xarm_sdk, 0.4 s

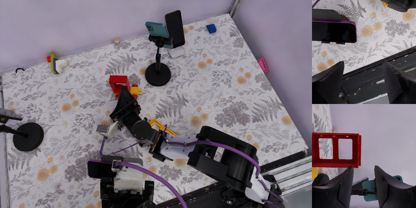R 452 21 138, 93 35 -1, 0 3 100, 36. L 136 70 205, 56 -22 -80, -38 -93 -1, 61. Camera 149 -6 782, 33 -10 -94, -30 -95 0
right.set_servo_cartesian([452.1, 20.9, 137.6, 90.7, 1.6, 110.8])
right.set_gripper_position(345)
left.set_servo_cartesian([135.6, 69.6, 204.5, -179.4, -37.0, -22.4])
left.set_gripper_position(582)

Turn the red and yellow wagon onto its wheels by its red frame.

right.set_servo_cartesian([448.3, 21.8, 151.4, 89.3, 0.9, 110.7])
right.set_gripper_position(348)
left.set_servo_cartesian([135.6, 69.7, 204.6, -179.3, -37.0, -22.5])
left.set_gripper_position(581)
